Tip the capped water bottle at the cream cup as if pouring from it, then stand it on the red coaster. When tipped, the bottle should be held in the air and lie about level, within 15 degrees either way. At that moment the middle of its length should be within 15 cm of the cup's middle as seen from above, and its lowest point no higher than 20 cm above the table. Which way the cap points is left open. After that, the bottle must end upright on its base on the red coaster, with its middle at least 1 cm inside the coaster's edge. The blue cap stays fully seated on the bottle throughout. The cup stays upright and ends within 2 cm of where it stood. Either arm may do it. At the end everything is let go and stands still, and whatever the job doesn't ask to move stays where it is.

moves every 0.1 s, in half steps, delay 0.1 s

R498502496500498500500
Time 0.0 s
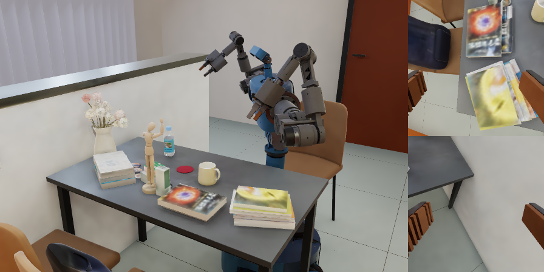C520 R498603820424564490460466585068 L545602581443582494544536582068

R491506489502492496500
R483512474505482492500
R476518459505474490500
R471526445505468488500
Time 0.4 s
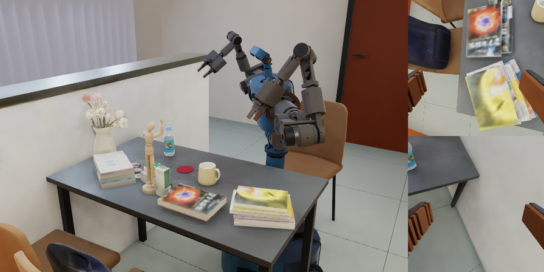C520 R496604815427567484450465580068 L545602581443582494544536582068

R467532432503462486500
R464538424501458486500
R462542416497456486500
R461550410491454485500
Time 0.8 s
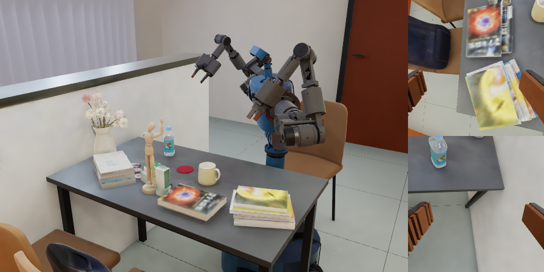C520 R489611799442573465425469559068 L545602581443582494544536582068

R457556405487456487500
R453558405483460488500
R453564407479464490500
R451572411475470489500
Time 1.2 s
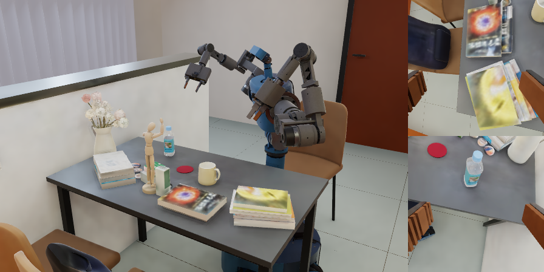C520 R480622777464572441407481533068 L545602581443582494544536582068

R448578416473478491500
R445586426473484491500
R446596438477490492500
R449600447479498492500
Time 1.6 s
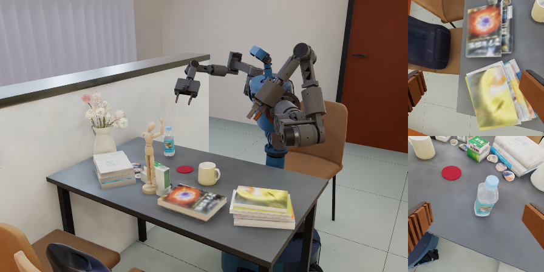C520 R469638759479560423402491519068 L545602581443582494544536582068

R452602457481504494500
R457608469484506494500
R466606478490508495500
R475596485492510495500
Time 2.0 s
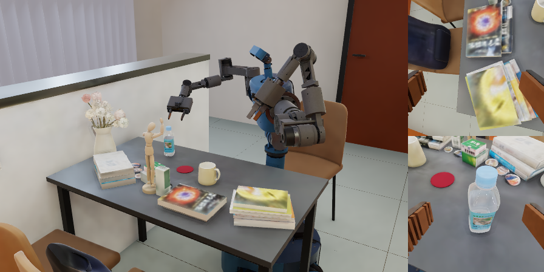C520 R459659750480549415402497522068 L545602581443582494544536582068

R481580494494508495500
R486562499498506496500
R492538501
R498518504
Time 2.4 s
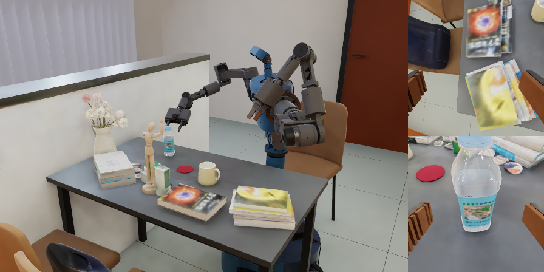C520 R456673747477546414403501526068 L545602581443582494544536582068

R497508506
R497504508
R499504506
R497506506
R497506506
R500502504
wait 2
R497506490
R496510479
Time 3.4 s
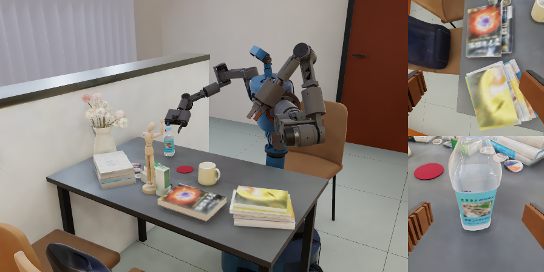C520 R455674747477547415404501527068 L545602581443582494544536582068

R496510478
R496510478
R496512476
R496510476
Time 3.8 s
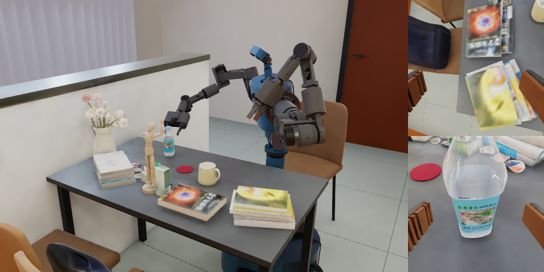C520 R454677743477546415404500527068 L545602581443582494544536582068

R497506486
R497506488
R495508485
R497506486
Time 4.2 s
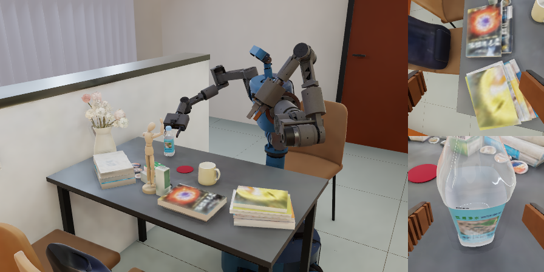C520 R453678739477546415404501527068 L545602581443582494544536582068

R497506488
R497506488
R497506488
R497506490
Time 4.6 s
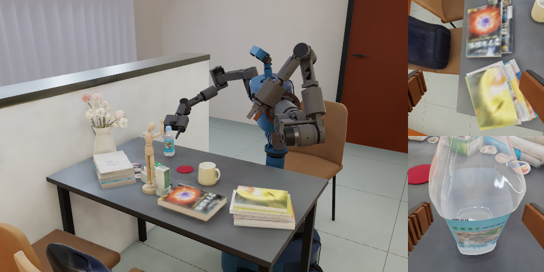C520 R453679736477546415404500527068 L545602581443582494544536582068

R497504490
R497504492
R499504492
R499504492
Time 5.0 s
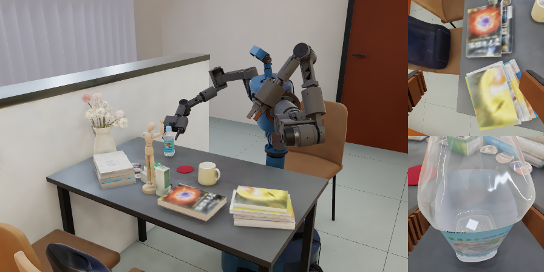C520 R452680734477547415404501527068 L545602581443582494544536582068

R499504494
R498502496
R498502496
R498502496
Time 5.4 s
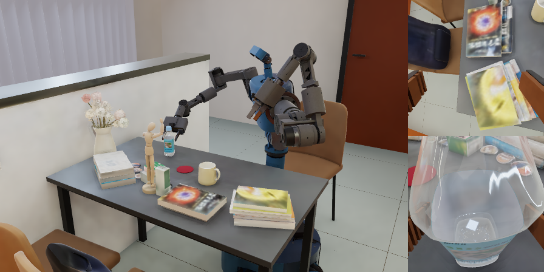C520 R452681733477546415404501527068 L545602581443582494544536582068

R498502496
R498502496
R498502496
R498502496
